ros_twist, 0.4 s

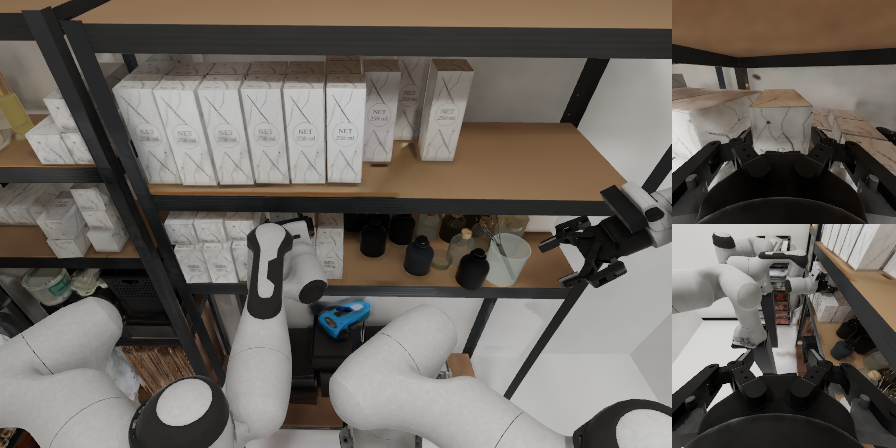R 180 -621 321, -1 77 -64, 100 0 -1, 85. L 512 -41 148, 94 32 -15, 32 -95 0, 85. Camera -326 -200 869, 75 1 -66, 1 -100 0

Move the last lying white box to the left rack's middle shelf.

right_twist: {linear: {x: 0.000, y: 0.000, z: 0.000}, angular: {x: 0.00, y: 0.00, z: 0.00}}
right_gripper: {position: 0.085}
left_twist: {linear: {x: 0.003, y: -0.001, z: -0.005}, angular: {x: -0.01, y: 0.02, z: 0.00}}
left_gripper: {position: 0.085}
